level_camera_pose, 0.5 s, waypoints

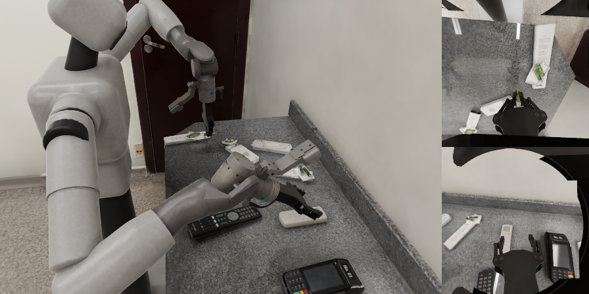R 224 547 555, 77 58 27, 33 0 -94, 70. L -41 604 975, 3 100 0, -27 0 96, 10. Camera 666, 0 56 83, 100 -1 0
R556637389577558527533500406070 L490651494503600500473500596010

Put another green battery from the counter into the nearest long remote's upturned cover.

R556637389577558526533500406070 L480651505503600501434501575001
